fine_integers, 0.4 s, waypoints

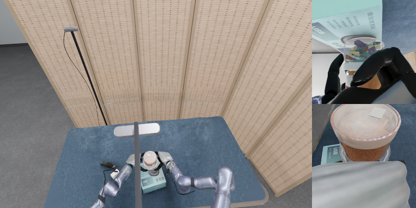R 431 -16 153, -4 78 -62, 100 6 1, 90, tips -16 73 139, -23 148 146, -31 82 98, -43 82 79, -60 84 69. L 429 48 150, 1 -79 -61, 100 2 0, 88, tips 1 70 143, 8 142 155, 20 80 97, 33 81 78, 48 86 68. Camera -64 -26 1221, 71 -1 -71, -4 -100 -2
43079,-1607,15307,-16210,-17278,-7931,9004,-1621,7340,13876,-2284,14798,14603,-3114,8244,9797,-4337,8162,7930,-5957,8359,6937,42924,4791,14967,16635,16878,-8108,8765,128,6988,14265,850,14200,15525,2037,8022,9739,3257,8136,7846,4781,8646,6772

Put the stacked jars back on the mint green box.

40258,-1614,15049,-16173,-17262,-7908,8045,-1625,7300,13902,-2284,14803,14603,-3114,8244,9796,-4337,8161,7930,-5957,8359,6937,40102,4585,14763,16682,16863,-8100,7968,128,6997,14259,841,14229,15521,2037,8022,9739,3257,8136,7846,4781,8646,6772
